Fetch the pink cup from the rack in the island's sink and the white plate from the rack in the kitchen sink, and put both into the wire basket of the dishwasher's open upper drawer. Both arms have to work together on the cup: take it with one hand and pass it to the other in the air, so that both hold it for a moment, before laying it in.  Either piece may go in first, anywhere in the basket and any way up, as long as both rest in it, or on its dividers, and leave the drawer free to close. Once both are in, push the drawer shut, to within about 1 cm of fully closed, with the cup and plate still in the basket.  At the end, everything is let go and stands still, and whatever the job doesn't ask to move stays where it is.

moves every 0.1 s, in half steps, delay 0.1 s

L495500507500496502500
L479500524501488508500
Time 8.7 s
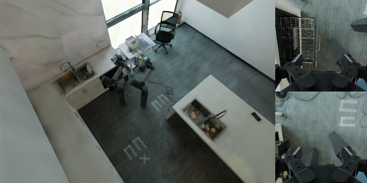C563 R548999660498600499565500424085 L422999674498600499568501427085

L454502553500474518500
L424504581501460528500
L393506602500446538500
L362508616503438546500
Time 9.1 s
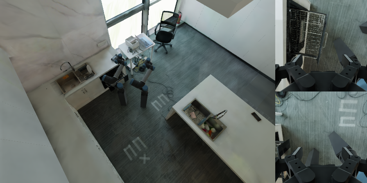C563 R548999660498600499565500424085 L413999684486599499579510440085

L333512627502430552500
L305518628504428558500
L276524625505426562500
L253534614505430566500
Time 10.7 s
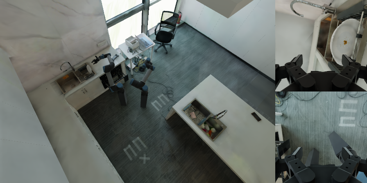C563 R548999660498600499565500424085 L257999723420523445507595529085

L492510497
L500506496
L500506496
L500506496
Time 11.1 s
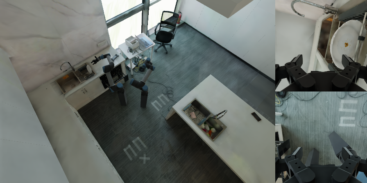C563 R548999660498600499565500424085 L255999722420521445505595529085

hold
hold
R511498505500502500500
R541494522502510498500
R588486547503520494500
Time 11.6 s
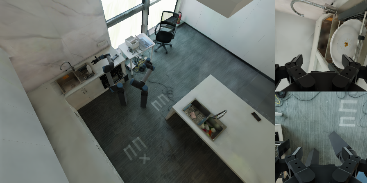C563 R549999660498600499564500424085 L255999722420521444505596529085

R642480567507532489500
R696476577508542485500
R749478573508550483500
R802484557508558481500
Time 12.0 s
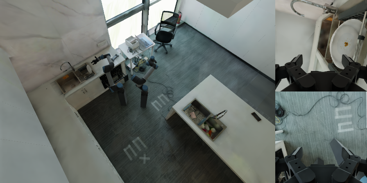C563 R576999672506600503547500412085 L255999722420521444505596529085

R708492529507540487500
R738500504506544485500
R797508472506554481500
R764508471504548483500
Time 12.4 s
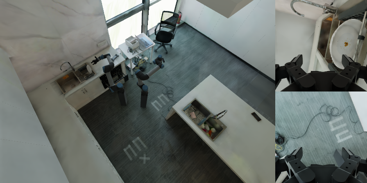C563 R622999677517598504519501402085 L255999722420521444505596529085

R774518430504550481500
R818532377504560477500
R781530385504552481500
R772544339504554481500
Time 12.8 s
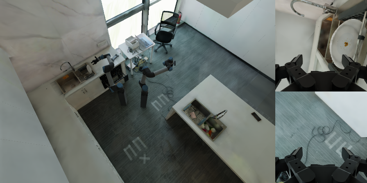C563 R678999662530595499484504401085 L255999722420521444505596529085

R793562271502562478500
R753556293502554480500
R719566257500554480500
R716582193500560478500
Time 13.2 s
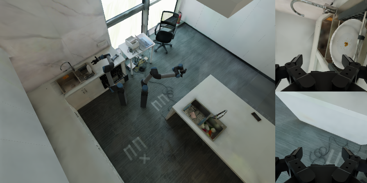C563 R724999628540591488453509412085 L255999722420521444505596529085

R685574226498552480500
R641580211498550482500
R616596167496554478500
R600582205498548482500
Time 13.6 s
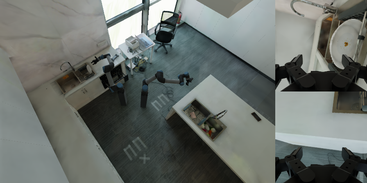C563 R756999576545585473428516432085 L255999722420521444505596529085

R555584216496544484500
R531592195496548482500
R523580232494542485500
R496576265494536487500
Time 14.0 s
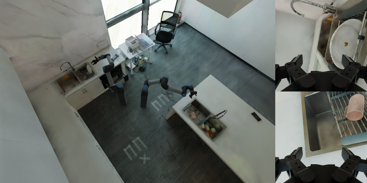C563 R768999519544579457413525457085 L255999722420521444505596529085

R479574269495534489500
R480566299497530490500
R473552344497522492500
R472546374497518492500
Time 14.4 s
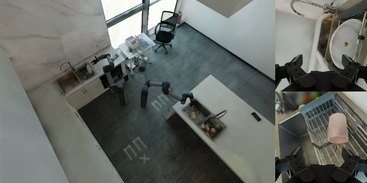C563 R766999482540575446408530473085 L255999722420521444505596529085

R470546376497518492500
R484522445500508498500
R494508485
R500504496
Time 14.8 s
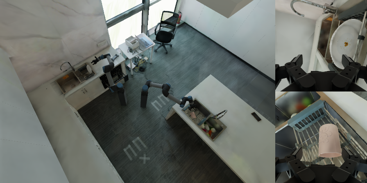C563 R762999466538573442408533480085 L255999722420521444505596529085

R500504498
R500504498
R498504498
hold
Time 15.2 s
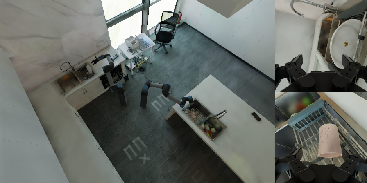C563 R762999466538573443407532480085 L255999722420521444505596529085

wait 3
R501510492 L492508497500500500460
R502518484498500502500 L485516494500500500460
R504524477 L479522490500500500460
R504520481498500504500 L483518492500500500468
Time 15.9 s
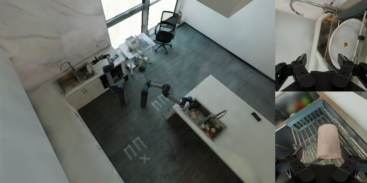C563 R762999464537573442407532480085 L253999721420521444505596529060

R504520479 L481518490500500500483
R504522479500500504500 L481520490500500500494
R502522478500500504500 L481522490
R502520482 L483520492
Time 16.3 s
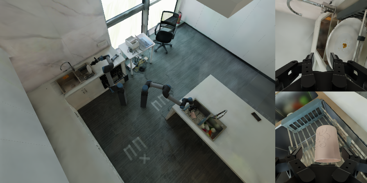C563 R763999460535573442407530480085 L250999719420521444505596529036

R502518484498498504500 L483514492
R502518486 L483512490
R502516486 L485510492
R503514488 L487510491
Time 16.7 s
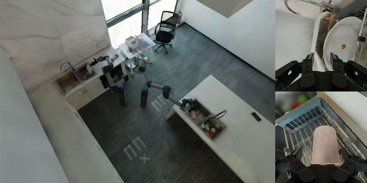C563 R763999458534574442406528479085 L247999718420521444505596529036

R503512488500500502500 L487508493
R503512490 L489506493
R501510492 L491504495
R501510494 L491504495
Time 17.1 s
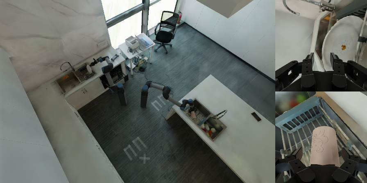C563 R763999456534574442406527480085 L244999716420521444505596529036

R502508496 L491502495
R504510496 L491502495
R502508496 L494502497
R502508496 L494500497
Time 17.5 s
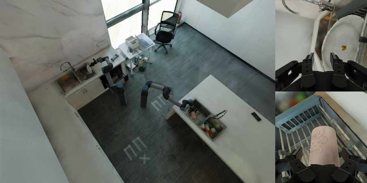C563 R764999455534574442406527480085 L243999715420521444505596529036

R502506496 L494500497
R502508496 L494500497
R502506498 L494500497
R502506498 L496500496
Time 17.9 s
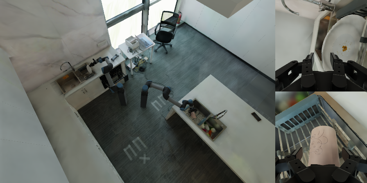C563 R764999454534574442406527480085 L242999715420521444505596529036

R502504498 L496502496
R502506498 L496500498
R502506498 L496500498
R502506498498500502500 L496500498
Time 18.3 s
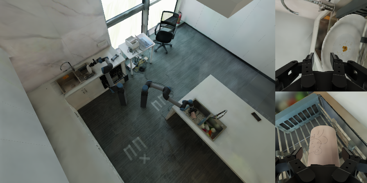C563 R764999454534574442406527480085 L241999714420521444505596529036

R502504498 L496500498
R502504498 L494498497
R502504500 L496500496
R502506500 L496500496
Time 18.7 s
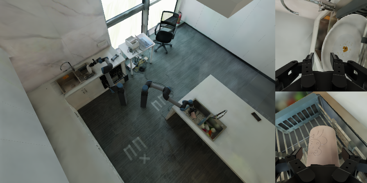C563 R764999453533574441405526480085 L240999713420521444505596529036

R502504500
hold
hold
hold
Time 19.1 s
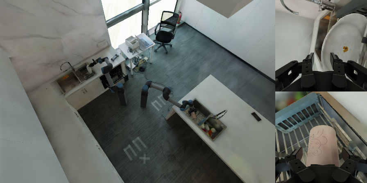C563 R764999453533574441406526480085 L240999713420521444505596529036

hold
R502504500 L498498500500500498464
R502506500 L498498500500500498464
R502508500 L498498500502500498466
R500508500 L498498500502498500481
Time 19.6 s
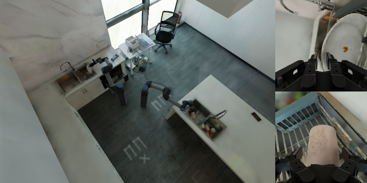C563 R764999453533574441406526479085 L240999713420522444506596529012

R502508500 L498498500502498500495
R502506500 L500500500500500500495
R502506498 L500500500500500500495
R500506500
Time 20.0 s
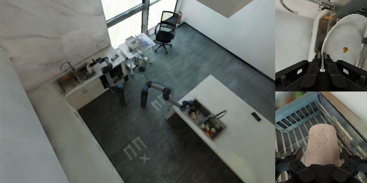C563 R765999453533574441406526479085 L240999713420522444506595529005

R502506498500500502500
R502504500
R502502500
R500504500
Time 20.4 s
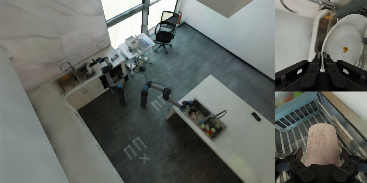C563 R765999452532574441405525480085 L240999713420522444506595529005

R502504500
R502504500
R502504500
R500504500
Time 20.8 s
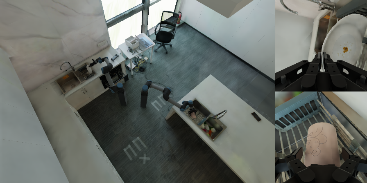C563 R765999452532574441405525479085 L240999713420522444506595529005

R500504500
hold
hold
hold
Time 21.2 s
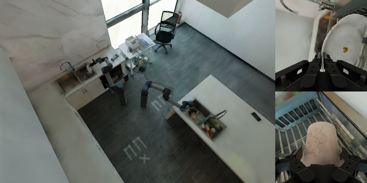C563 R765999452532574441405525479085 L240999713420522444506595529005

hold
R500498500500500502460 L500492500
R500500500500500502460 L500484500
R500500500500500500460 L500476500
R500502502500500500460 L500472500
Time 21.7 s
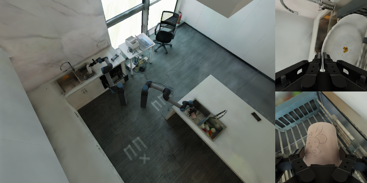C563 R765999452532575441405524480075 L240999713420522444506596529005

R500502502500500500460 L500468500
R500504502500500502460 L500466500
L500464500
L500464500
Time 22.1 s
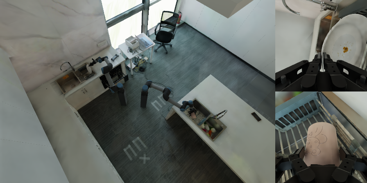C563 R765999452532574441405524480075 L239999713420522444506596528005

R498492504 L500464500
R497482506 L500464500
R497474508 L500464500
R497468508 L500464500
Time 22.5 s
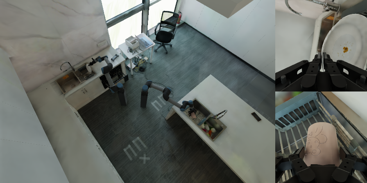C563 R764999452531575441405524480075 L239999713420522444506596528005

R497462508 L500464498
R497458508 L500464498
R499456508 L500464498
R499456508 L500464500
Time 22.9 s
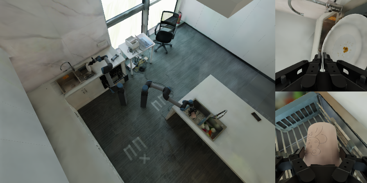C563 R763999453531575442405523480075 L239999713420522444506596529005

R497458508 L500464498
R497456508 L500464498
R497456508 L502464498
R499456508 L502464498
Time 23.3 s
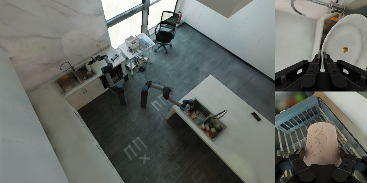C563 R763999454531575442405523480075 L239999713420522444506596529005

R499456510 L500464498
R499456510 L500464500
R497456508 L500464500
R497458508 L502464498
